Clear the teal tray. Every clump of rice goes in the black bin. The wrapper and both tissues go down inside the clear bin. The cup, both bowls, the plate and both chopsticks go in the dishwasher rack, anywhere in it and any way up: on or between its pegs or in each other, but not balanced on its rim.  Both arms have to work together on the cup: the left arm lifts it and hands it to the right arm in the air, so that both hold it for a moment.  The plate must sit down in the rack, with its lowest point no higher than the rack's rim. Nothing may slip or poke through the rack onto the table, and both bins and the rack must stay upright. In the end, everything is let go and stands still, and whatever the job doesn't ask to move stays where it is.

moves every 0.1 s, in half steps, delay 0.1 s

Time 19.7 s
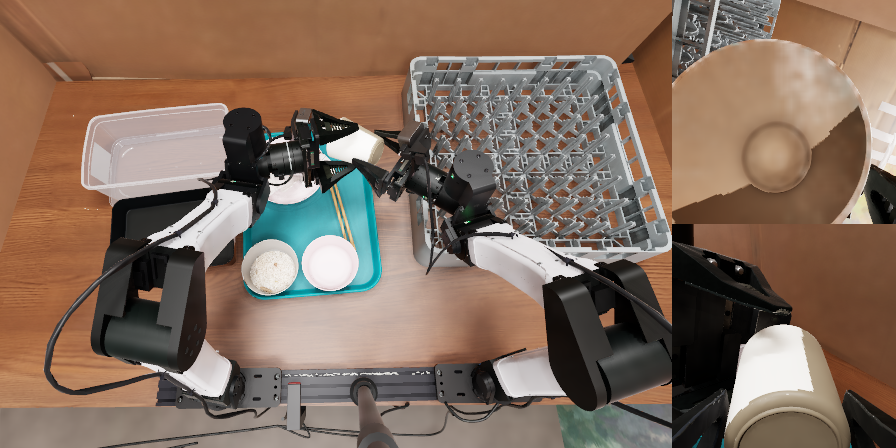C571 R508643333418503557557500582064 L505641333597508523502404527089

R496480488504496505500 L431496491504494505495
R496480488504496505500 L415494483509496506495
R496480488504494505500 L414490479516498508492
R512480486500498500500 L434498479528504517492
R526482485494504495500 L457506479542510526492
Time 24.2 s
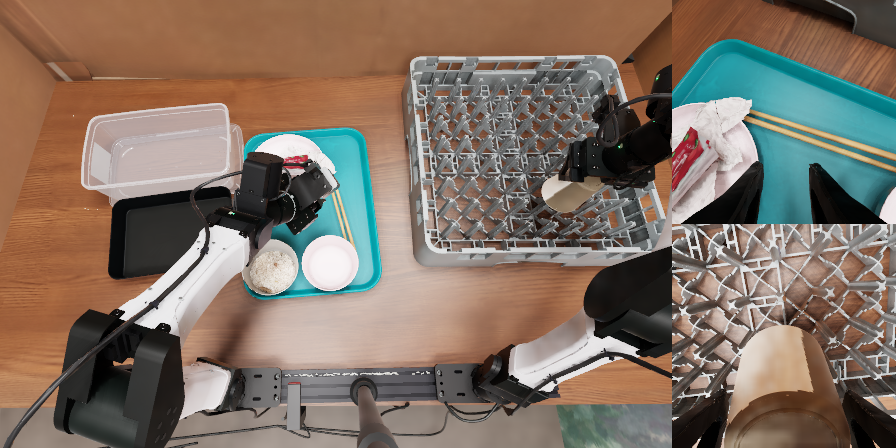C571 R607651321503599512599499489064 L487672323551570550554520418029

R501502504500506503500 L477540512516500528500
R499494506504506502500 L477546510512500526500
R499494506504506502500 L479548506508500524500
R498496504502506503500 L481542504506500521500
R497498502501504504500 L481538504506498521500
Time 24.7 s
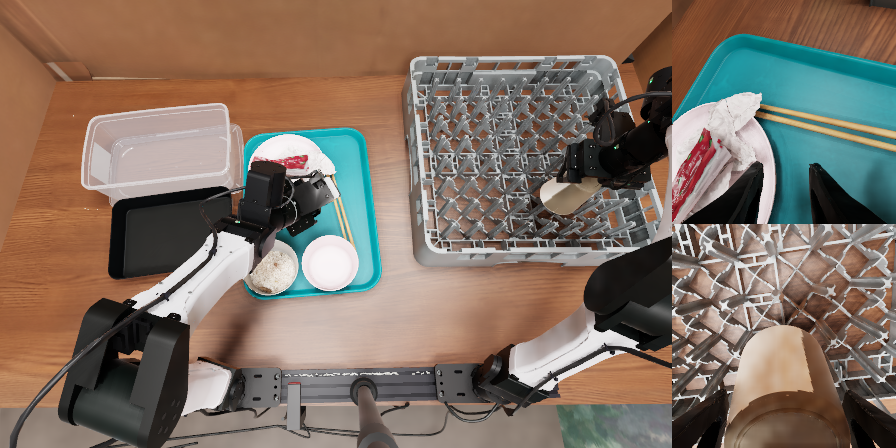C571 R607654322503599510599499488064 L486677325546569556549534419029

R497500502 L482538506504498519500
R498500504 L482538506504498519500
R498498504 L484534502503498518500
R497498502 L484528499501496514500
R497498502 L486524498500496513500
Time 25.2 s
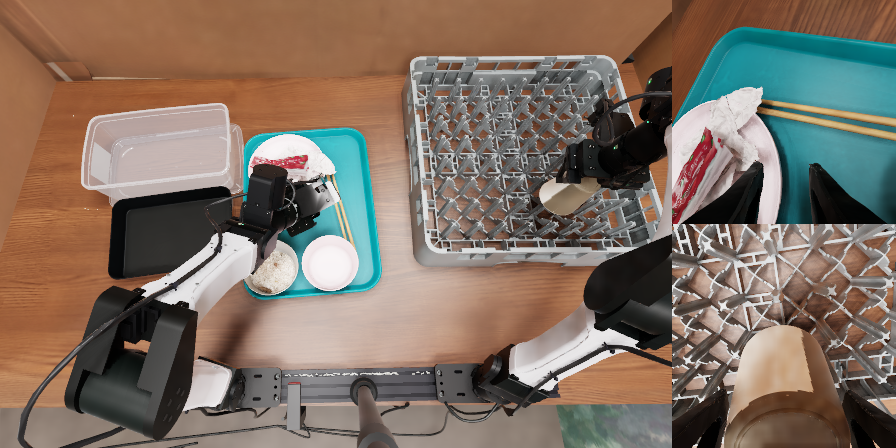C571 R607654322502600510599499488064 L485680326544569558545539420029

R497498502 L487522500498494511500
R497498502 L489522498498494511500
R497498502 L489520498500494510500
R497498502 L489520498500494510500
R497498502 L487520500497494510500
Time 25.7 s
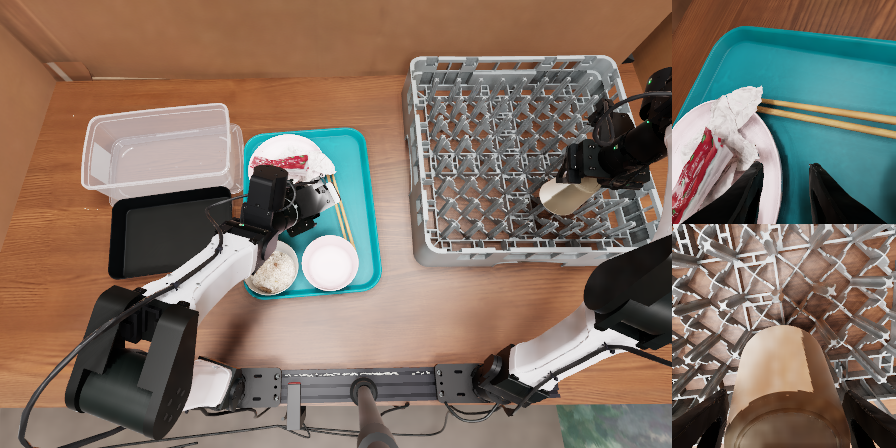C571 R607654322502600510599499488064 L485680326543568559545540420029

R497498502 L487520500497494510500
R497498502 L487518500497494510500
R497498502 L487518500497494510500
R497498502 L487518500497494510500
R497498502 L487518500497494510500
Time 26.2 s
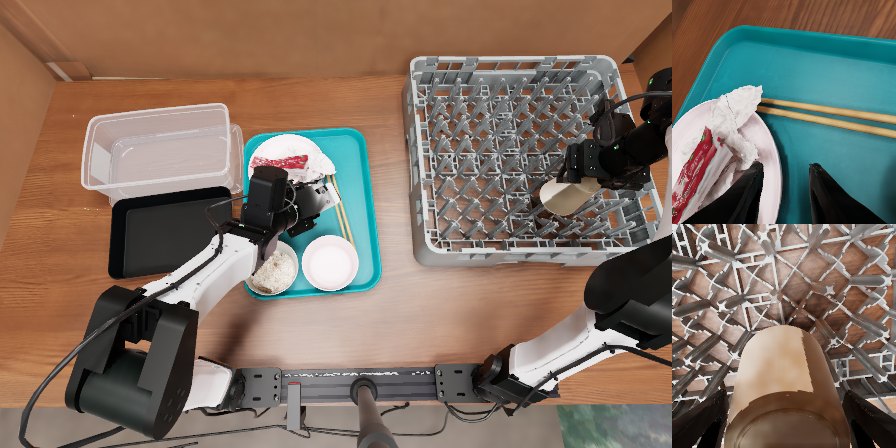C571 R607654322502600510599499487064 L485680326543568559545540420029

R497498502 L487518500499494508500
L490516500499496508500
L493514498498498507500
L496510498
L496508498
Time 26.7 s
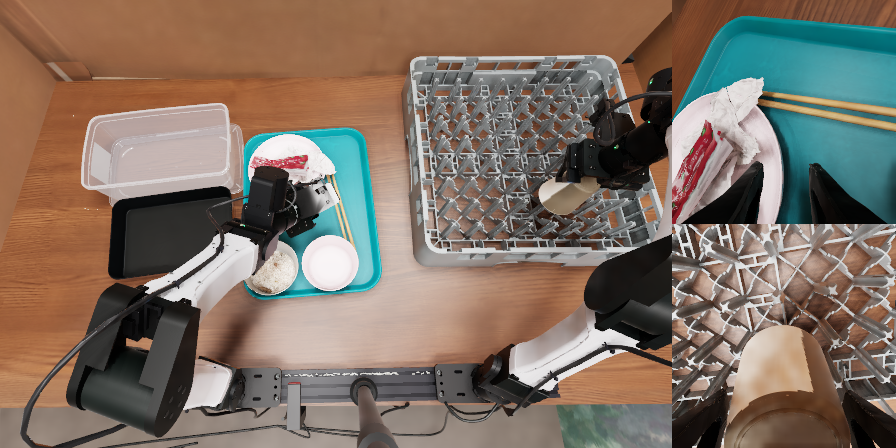C571 R607654322501599510599500486064 L483681326540570559545541421029

L497508500
L497506500
L497506500
L497506500
L497506500
L497506500
L499506498
L497506500
L497504500
L497504500
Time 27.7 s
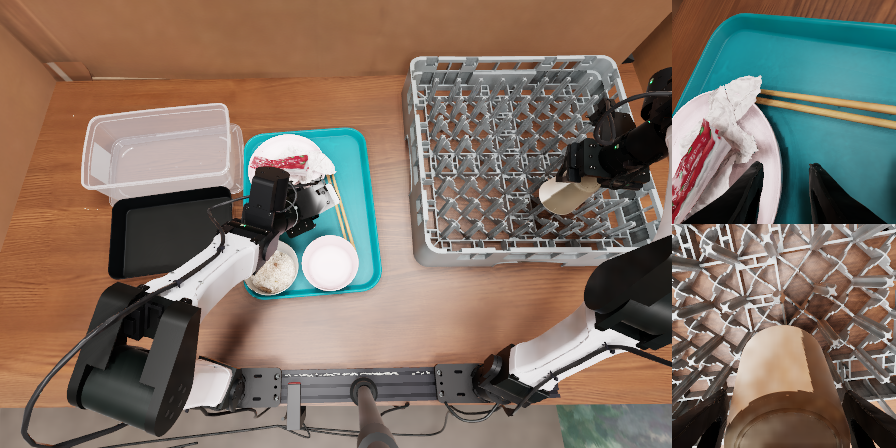C571 R607654322501599510599500486064 L483682326540570559545541421029

L497504500
R500508497503500498490 L494518505
R500518497506500495490 L491532512
R498530491508500494490 L484552519
R494528482510502493490 L480566523
R494518482508502494490 L477566520
R496514481505502494490 L478560514
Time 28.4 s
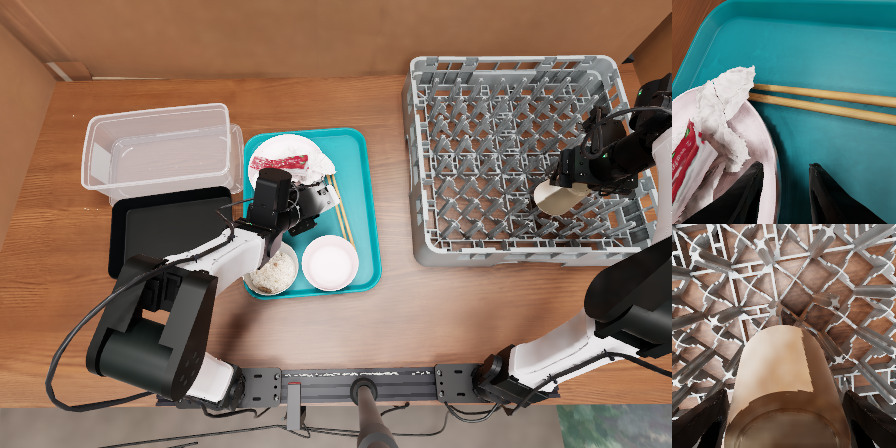C571 R608660323503599515599499486063 L483690330539571559544542421029

R498516484 L484540509
R498518484 L488528507
R498522487 L490518503
R499526488 L490518500
R498544487 L489518498497498500472
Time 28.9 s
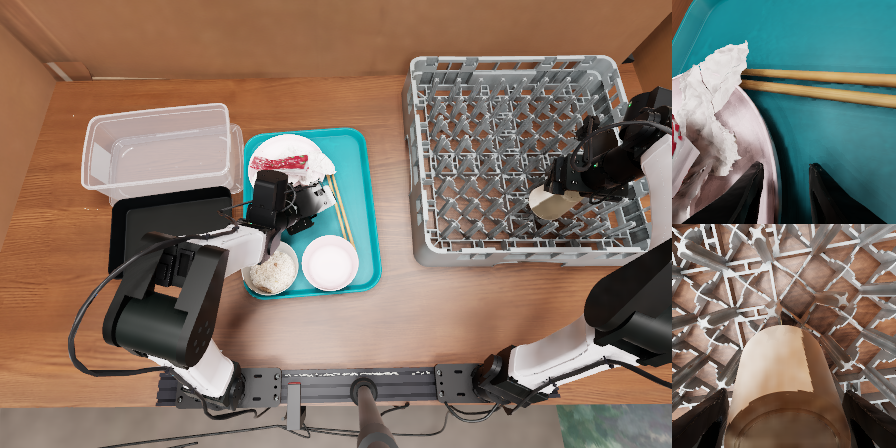C571 R607665322504599517599498486063 L482695332540570560544543421028

R498558487 L489518498496498501472
R495560484 L489516496496498501491
R495556484 L491516494
R495544484 L491516494
R495536484 L491516494
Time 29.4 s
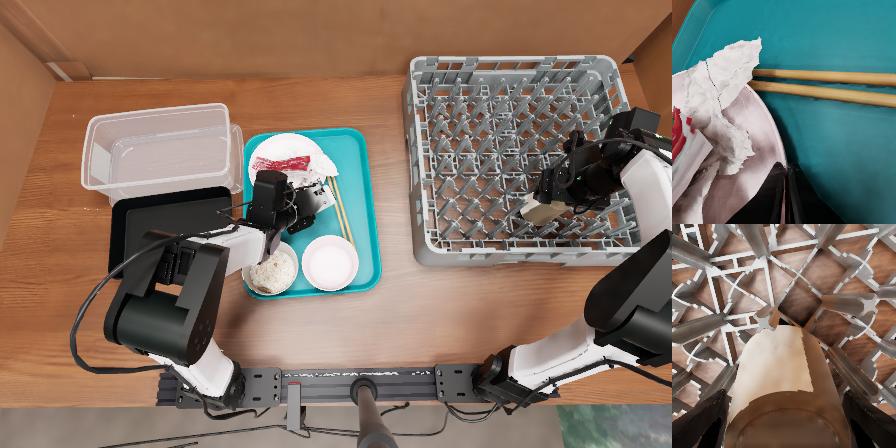C571 R608676322505598519599498485063 L481695333540569560544543421005

R495526486494500499514 L491496502498498501496
R496518488494500499513 L494476509503498500496
R496516488496500498509 L496446505500498500496
R496516488 L498418501
R496516488 L502400506503498498496
